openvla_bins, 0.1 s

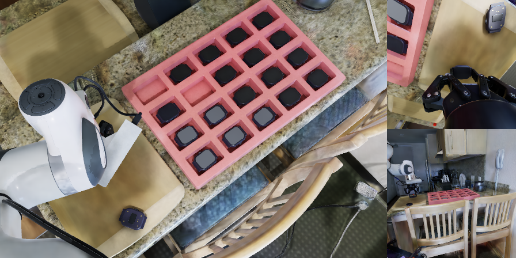R -227 75 825, 0 37 93, -49 81 -32, 61. Camera 848, 0 -35 -94

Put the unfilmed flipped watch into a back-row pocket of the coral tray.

134 118 129 128 130 132 144
